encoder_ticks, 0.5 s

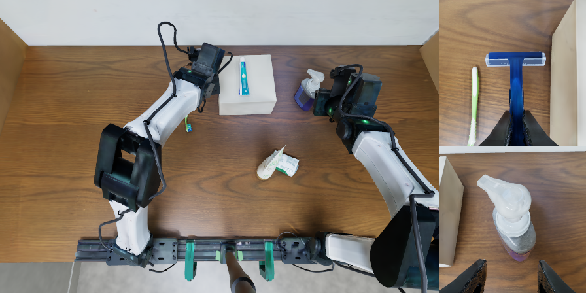R joints -4 88 55 -7 -2 -1, 435 -279 176, 76 -2 -64, -3 -100 0, 38. L joints -25 120 95 -32 -17 -25, 506 85 129, 59 7 -80, 11 -99 0, 10. Camera 62 31 792, 32 0 -95, 0 -100 0
2000,3049,2678,1964,2020,2038,38,1769,3413,3134,1682,1854,1768,10

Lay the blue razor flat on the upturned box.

2000,3049,2678,1964,2020,2038,38,1704,3487,3302,1586,1829,1737,0
